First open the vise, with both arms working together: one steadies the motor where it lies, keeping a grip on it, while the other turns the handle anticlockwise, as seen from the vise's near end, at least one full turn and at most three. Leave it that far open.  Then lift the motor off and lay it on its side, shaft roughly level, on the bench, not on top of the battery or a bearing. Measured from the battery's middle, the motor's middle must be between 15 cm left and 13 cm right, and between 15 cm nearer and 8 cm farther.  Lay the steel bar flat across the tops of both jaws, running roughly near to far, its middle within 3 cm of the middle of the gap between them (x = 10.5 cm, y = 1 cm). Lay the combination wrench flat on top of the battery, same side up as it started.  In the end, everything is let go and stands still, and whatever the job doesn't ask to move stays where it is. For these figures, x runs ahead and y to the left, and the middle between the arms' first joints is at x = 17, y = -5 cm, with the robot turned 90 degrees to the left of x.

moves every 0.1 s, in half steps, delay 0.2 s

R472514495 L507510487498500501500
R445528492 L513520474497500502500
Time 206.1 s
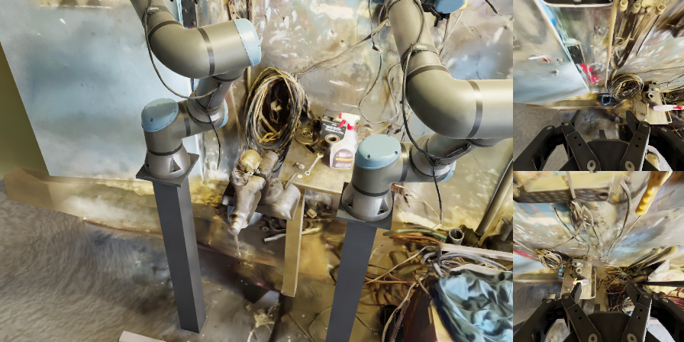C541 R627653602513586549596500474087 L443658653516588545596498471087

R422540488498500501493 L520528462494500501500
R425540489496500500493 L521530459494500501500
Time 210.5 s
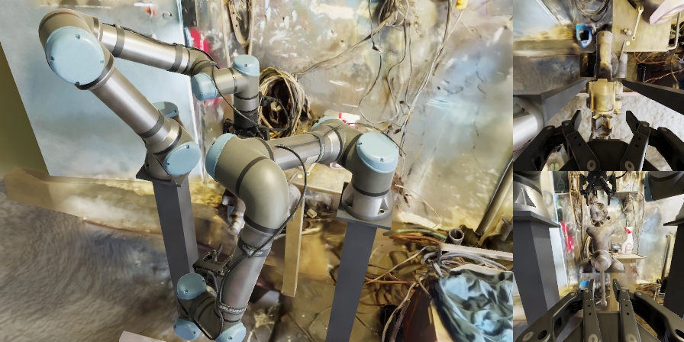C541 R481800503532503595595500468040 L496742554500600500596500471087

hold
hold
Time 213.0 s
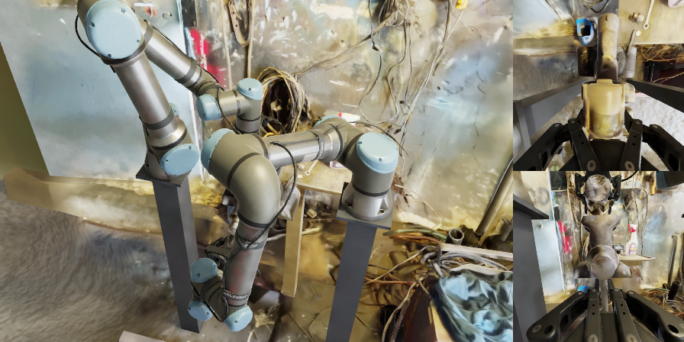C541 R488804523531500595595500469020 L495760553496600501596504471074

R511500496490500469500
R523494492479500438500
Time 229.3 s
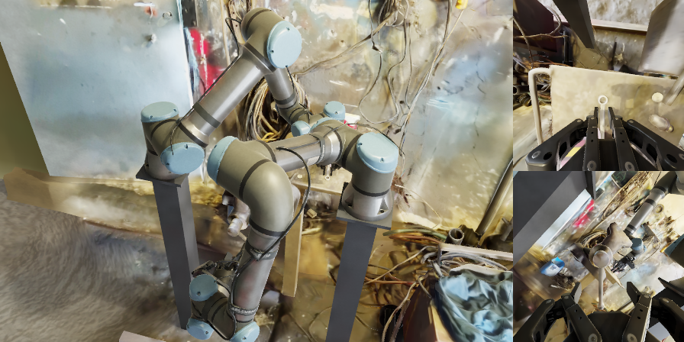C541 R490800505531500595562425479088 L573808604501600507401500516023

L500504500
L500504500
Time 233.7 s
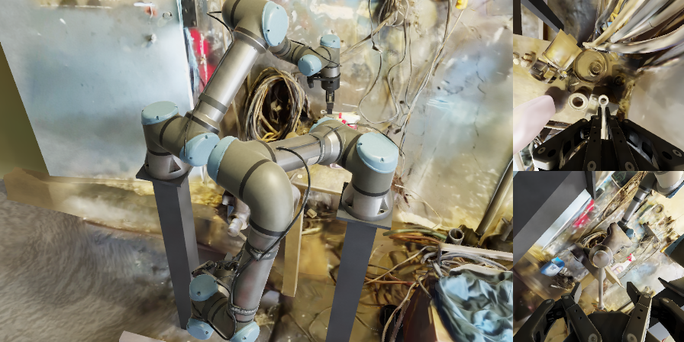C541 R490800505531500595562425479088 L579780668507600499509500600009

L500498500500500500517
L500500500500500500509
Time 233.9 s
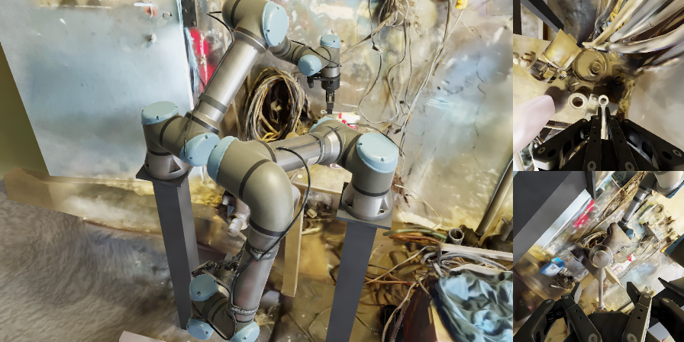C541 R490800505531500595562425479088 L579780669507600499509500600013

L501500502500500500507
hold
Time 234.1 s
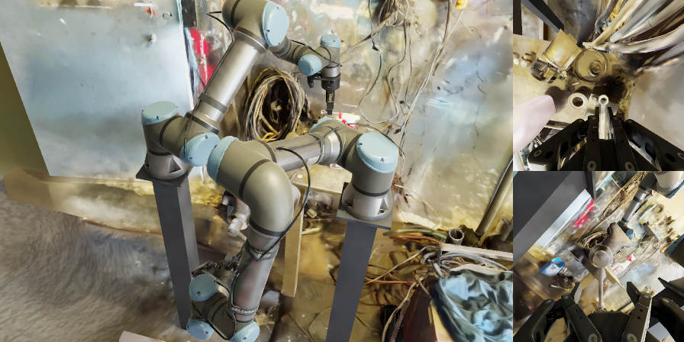C541 R490800505531500595562425479088 L579780669507600499509500600022

hold
hold
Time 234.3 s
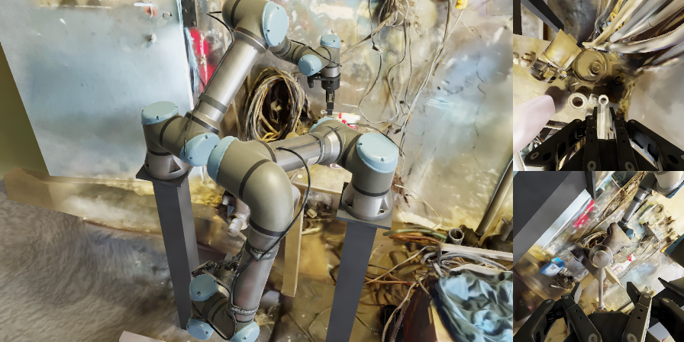C541 R490800505531500595562425479088 L579780669507600499509500600026

hold
L496488493
L492478486500496500500
L476470465500486500500
L466470450500478500500
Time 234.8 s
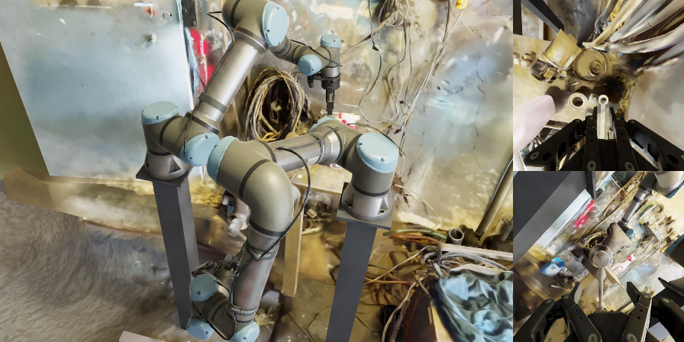C541 R490800505531500595562425479088 L579779668507600499509500600026

L446476423498466501500
L437482407499460503500
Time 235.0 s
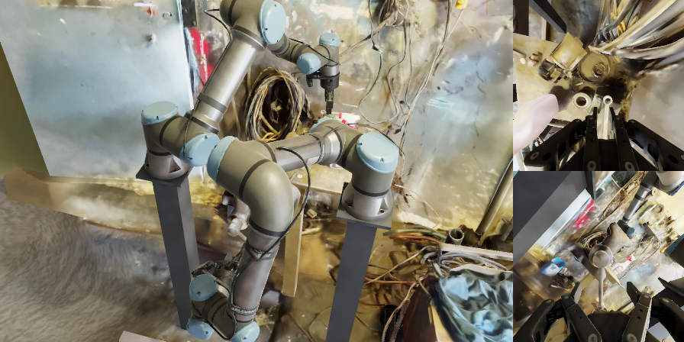C541 R490800505531500595562425479088 L576777665507600499504500600026

L425498386499448503500
L423508378499442503500
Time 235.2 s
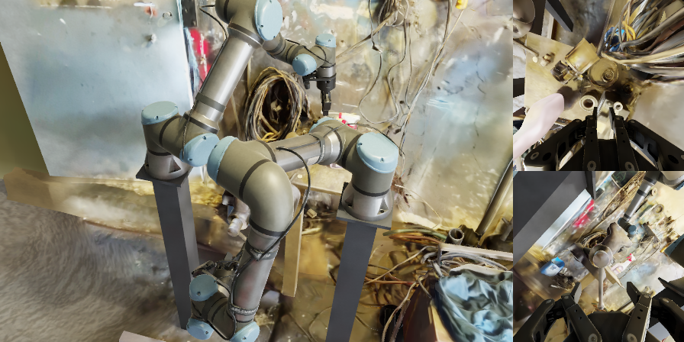C541 R490800505531500595562425479088 L571775658506600500493501600026

L424522371497436504500
L426526372497434504500
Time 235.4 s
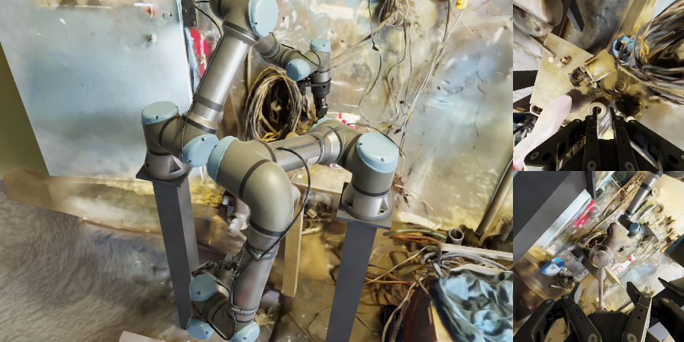C541 R490800505531500595562425479088 L565775648505600500477501597026

L432538373497436504500
L433544375499438503500
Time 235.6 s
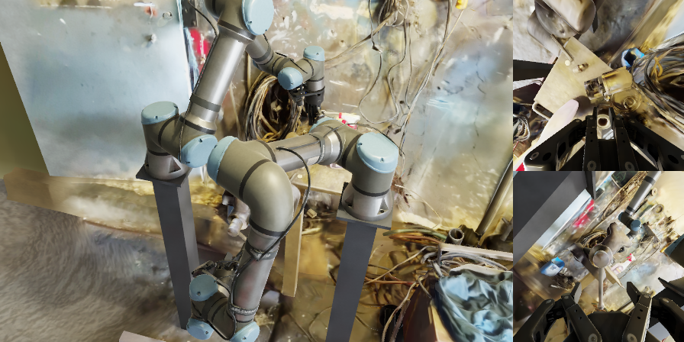C541 R490800505531500595562425479088 L558777636504600500457501591026

L440554380499446503500
L442556383499450503500
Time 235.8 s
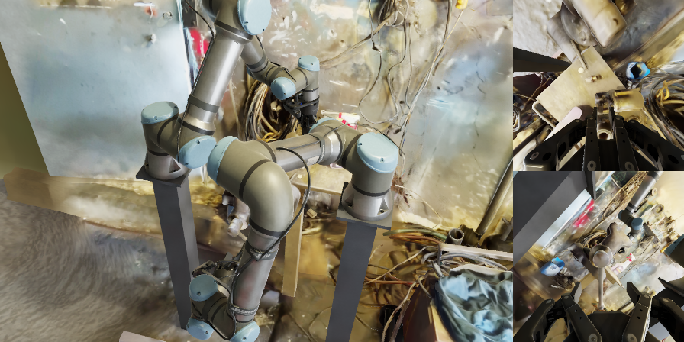C541 R490800505531500595562425479088 L551781624503600500440501580026

L449558396499460503500
L452560405499466503500
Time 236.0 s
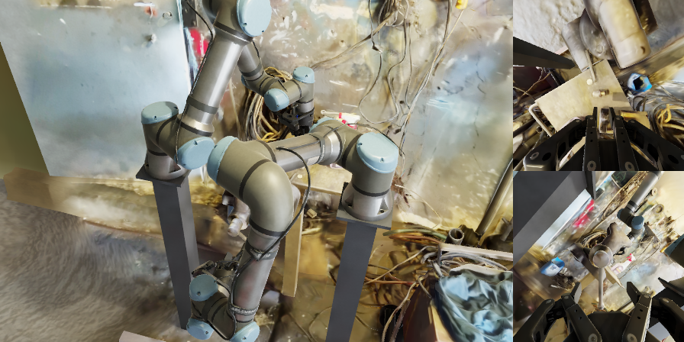C541 R490800505531500595562425479088 L546786614502600501427501568026

L462552423499476503500
L467546433498480501500
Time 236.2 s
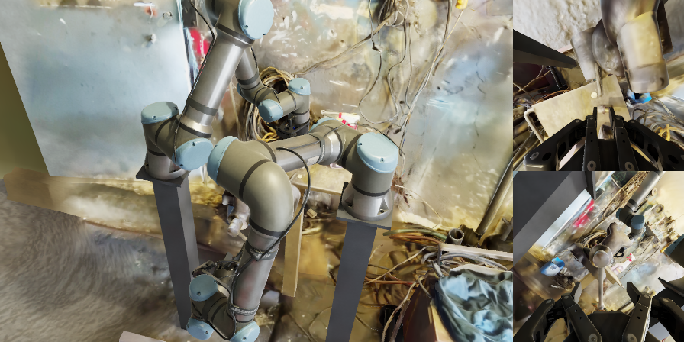C541 R490800505531500595562425479088 L541791604501600501419500559026

L481524462498490501500
L493512483
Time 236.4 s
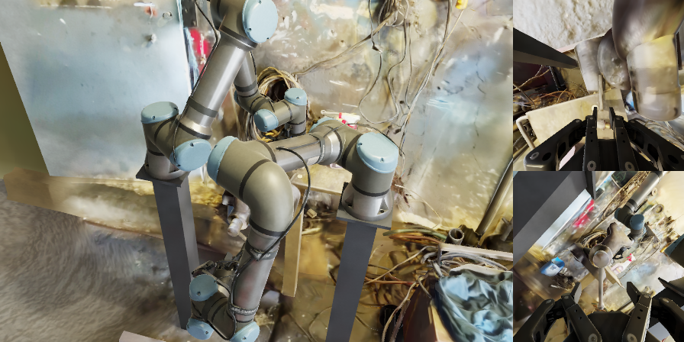C541 R490800505531500595562425479088 L538796597500600500415500552026

L502500499
hold
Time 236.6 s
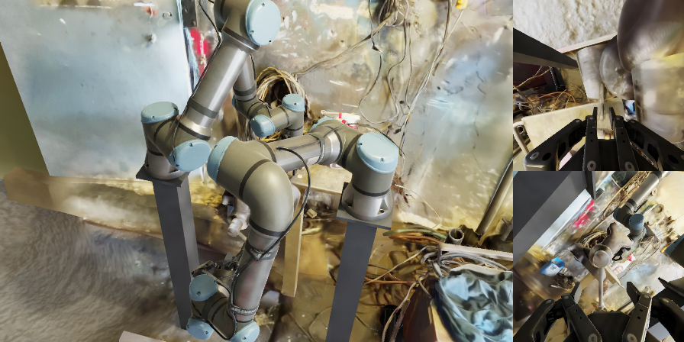C541 R490800505531500595562425479088 L536798594500600500413500549026

hold
hold
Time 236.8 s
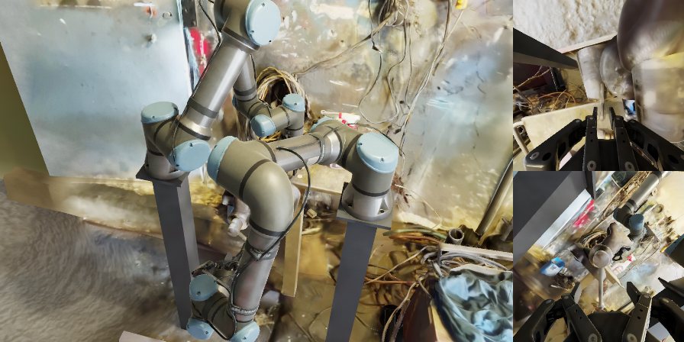C541 R490800505531500595562425479088 L536798594500600500413500550026

L501514497
L500532496500502500500
L500546496
L501546497500504500500
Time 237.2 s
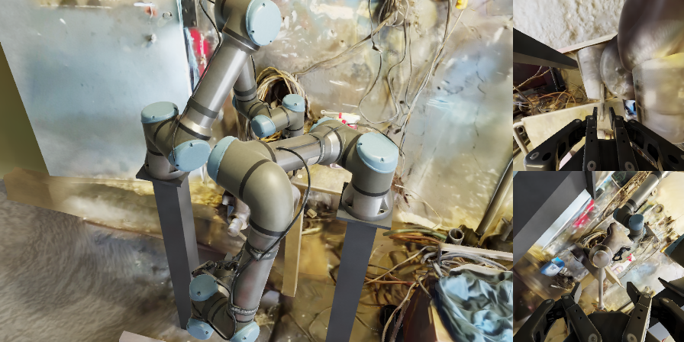C541 R490800505531500595562425479088 L536799594500600500413500550026

L502536499
L502526499
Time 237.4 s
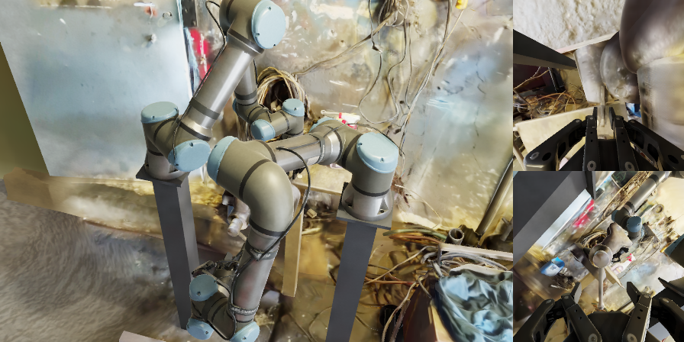C541 R490800505531500595562425479088 L536804593500600500414500550026

L502512499
L500506500
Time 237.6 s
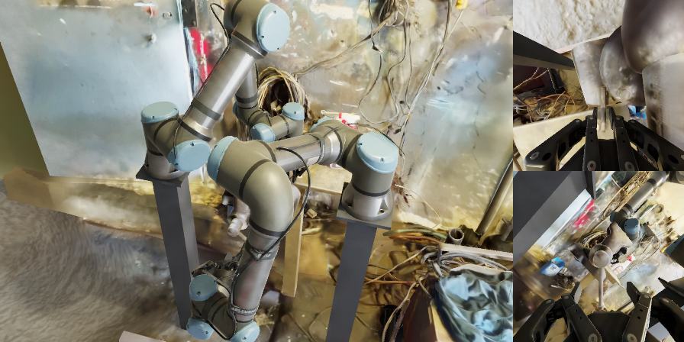C541 R490800505531500595562425479088 L536807593500600500414500551026

L500500500502500499487
L501500502502500499487
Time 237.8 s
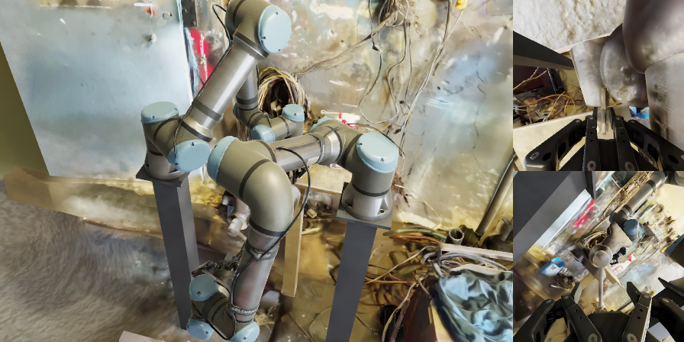C541 R490800505531500595562425479088 L536808593500600500414500551026

hold
L500500500500500500512
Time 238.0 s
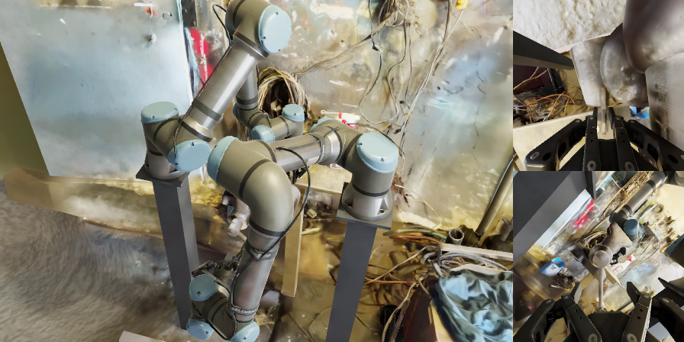C541 R490800505531500595562425479088 L536808593500600500414500551020

L496498497498500501513
L499498498498500501512
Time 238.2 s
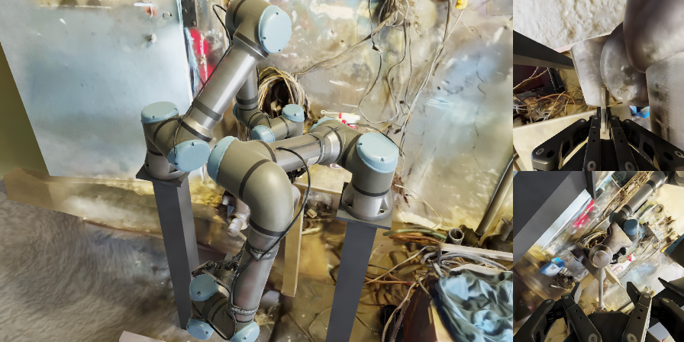C541 R490800505531500595562425479088 L537808593500600500414500551013

hold
hold
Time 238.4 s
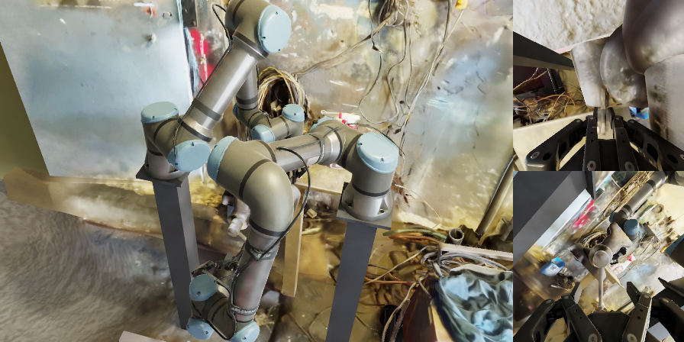C541 R490800505531500595562425479088 L536808593500600499414500551025

hold
hold
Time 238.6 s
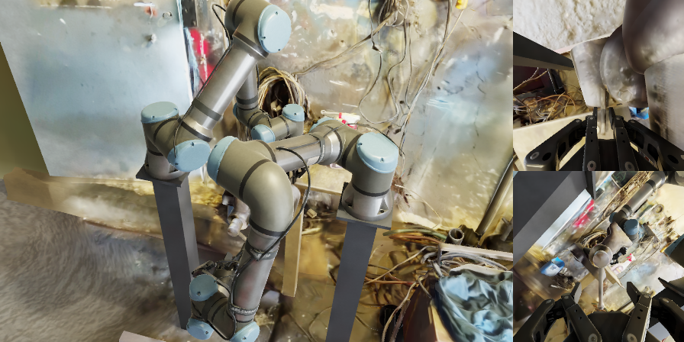C541 R490800505531500595562425479088 L536808593500600499414500551026

L501498502500500500487
L500498500500500500487
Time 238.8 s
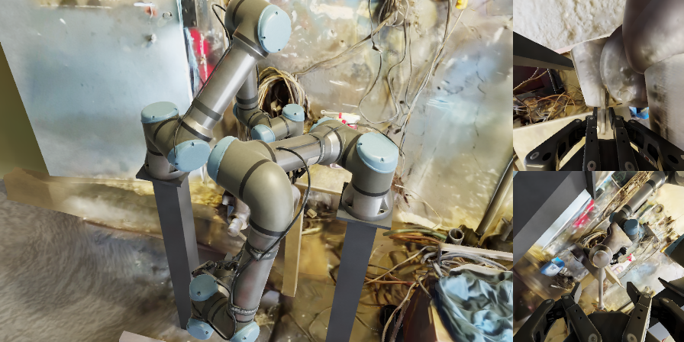C541 R490800505531500595562425479088 L536808593500600499414500551026

L500498500500500500474
L500500500500500500486
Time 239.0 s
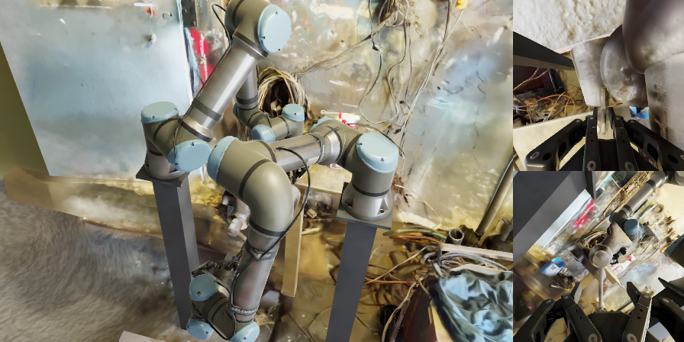C541 R490800505531500595562425479088 L536807593500600499414500551020

L500500500500500500487
L500500500500500500490
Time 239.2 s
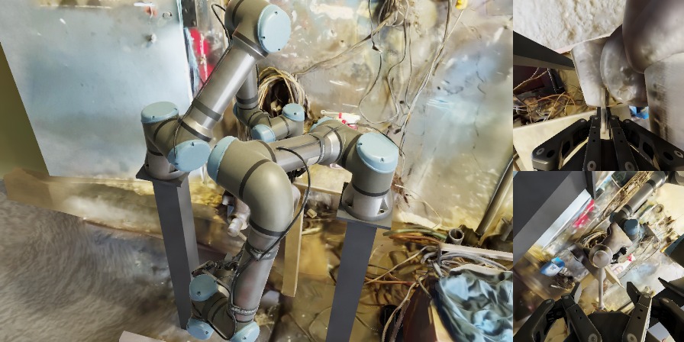C541 R490800505531500595562425479088 L536807593500600499414500551011

L500500500500500500490
L500500500500500500490
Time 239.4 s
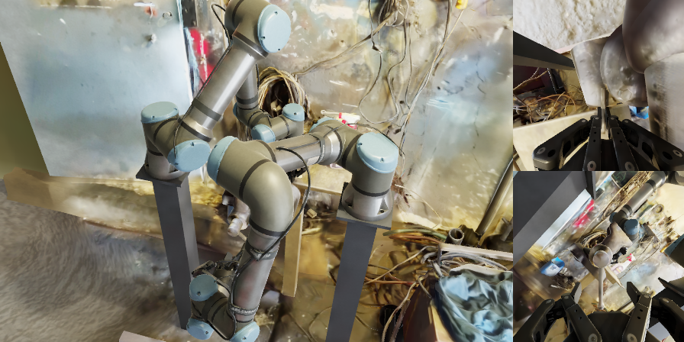C541 R490800505531500595562425479088 L536807593500600499414500551010

L497476499
L496452497
L491416491
L487400489500496500490
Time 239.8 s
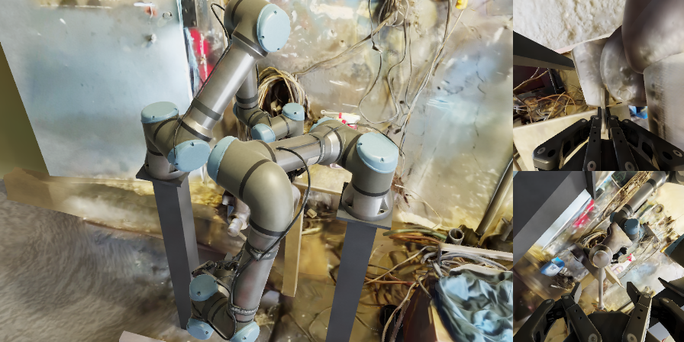C541 R490800505531500595562425479088 L536805593500600499414500551010

L478378478500492500490
L473372472500490500490
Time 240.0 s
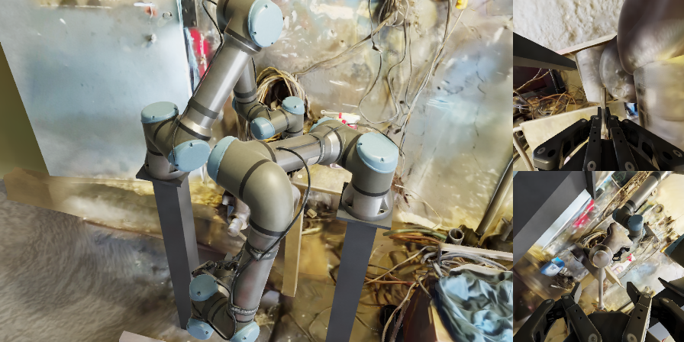C541 R490800505531500595562425479088 L535798592500600499414500551010

L464364460500488500490
L462366457500486500490
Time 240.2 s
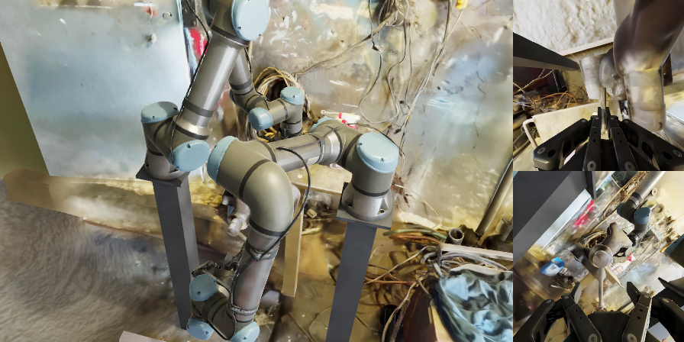C541 R490800505531500595562425479088 L533786591500600499413500549010

L449382446500484500490
L440400437500486500490
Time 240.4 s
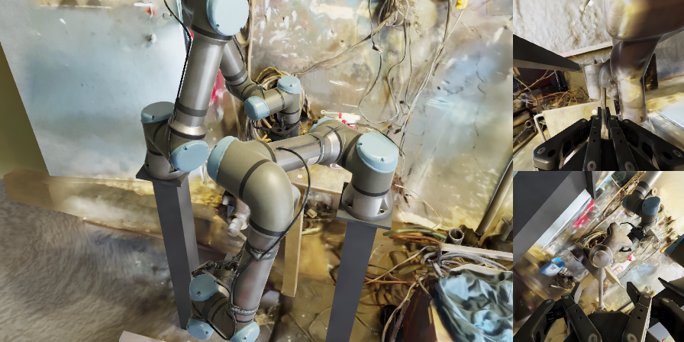C541 R490800505531500595562425479088 L530774587500600499411500546010

L420432423500488500490
L411450414502488499490
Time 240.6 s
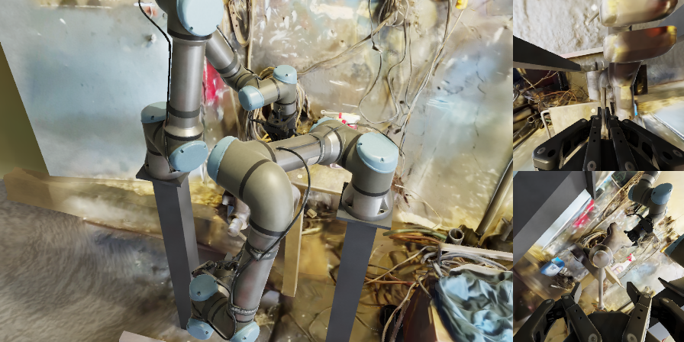C541 R490800505531500595562425479088 L526763582500600499409500541010

L404478409500488500490
L407488412500490500490
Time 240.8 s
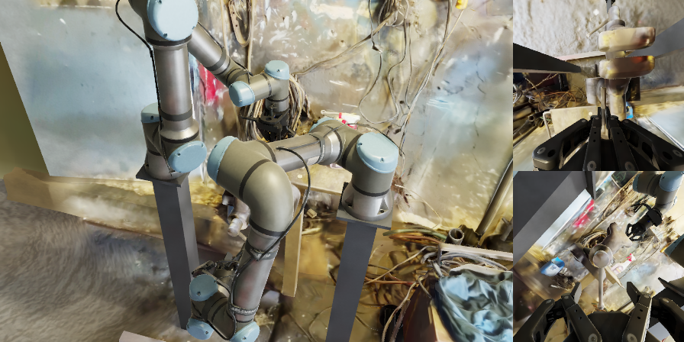C541 R490800505531500595562425479088 L519757575500600499407500538010

L420508423500494500490
L434516434500496500490
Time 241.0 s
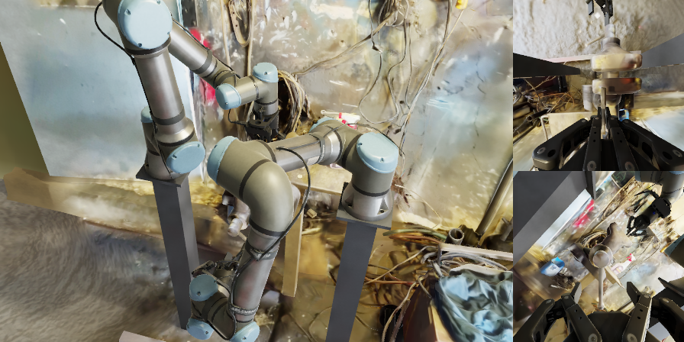C541 R490800505531500595562425479088 L510755567500600499406501534010

L455526456
L470528471
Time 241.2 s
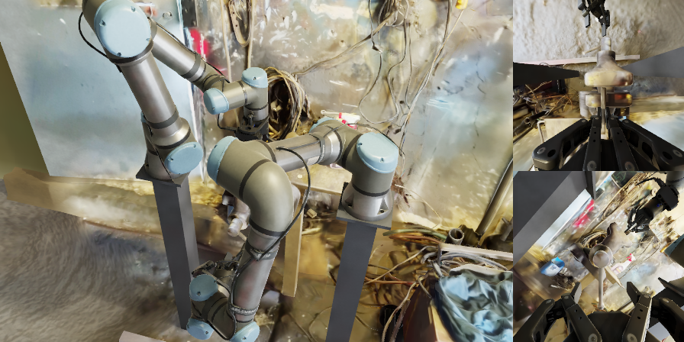C541 R490800505531500595562425479088 L503756560500600499405501532010

L485524485
L491520491
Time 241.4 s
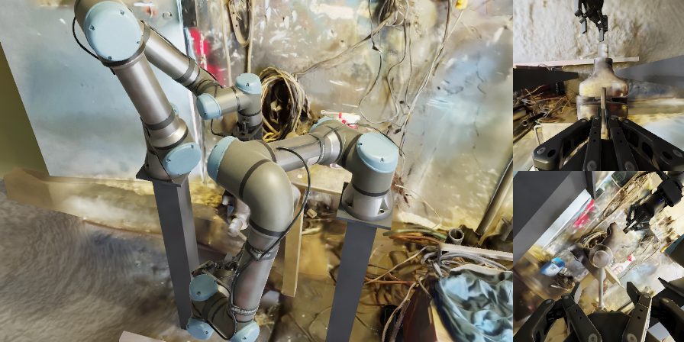C541 R490800505531500595562425479088 L499758556500600499405501532010

L496510497
L499506498
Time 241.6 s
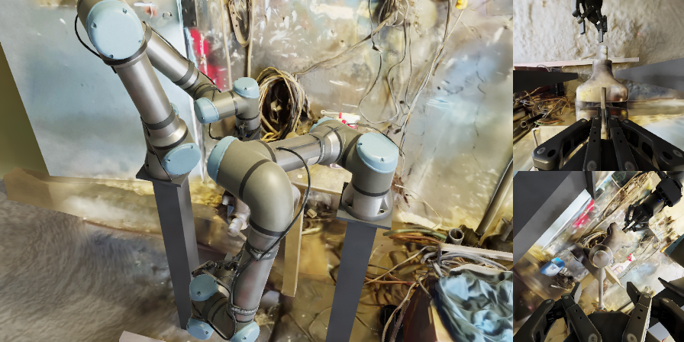C541 R490800505531500595562425479088 L498760555500600499405501532010

L500500500501500502514
L500500500501500502507
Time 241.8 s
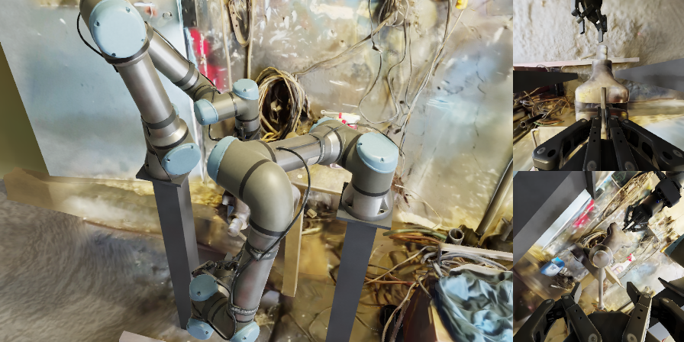C541 R490800505531500595562425479088 L497761554500600499405501532010

L500498500500500500518
L500498500500498500510
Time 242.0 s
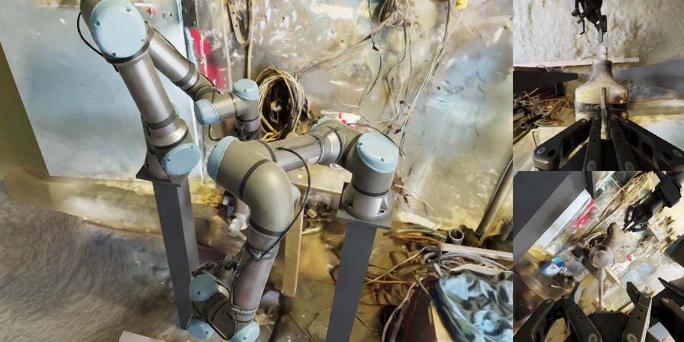C541 R490800505531500595562425479088 L497761554500600499405500532014

L499498498500500500508
hold
